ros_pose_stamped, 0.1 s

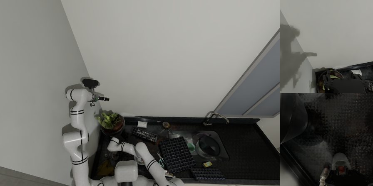R 280 174 93, 7 15 -99, -62 -77 -16, 22. L 523 225 592, 61 -7 -79, -16 -99 -3, 62. Camera -53 -57 1255, 70 1 -72, 2 -100 1
right_pose: {position: {x: 0.2801, y: 0.1738, z: 0.0928}, orientation: {x: -0.940, y: 0.330, z: -0.006, w: 0.082}}
right_gripper: {position: 0.0215}
left_pose: {position: {x: 0.5227, y: 0.2252, z: 0.5924}, orientation: {x: 0.942, y: -0.078, z: 0.326, w: 0.011}}
left_gripper: {position: 0.0620}

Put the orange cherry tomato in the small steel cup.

right_pose: {position: {x: 0.2792, y: 0.1740, z: 0.0847}, orientation: {x: -0.940, y: 0.330, z: -0.005, w: 0.082}}
right_gripper: {position: 0.0206}
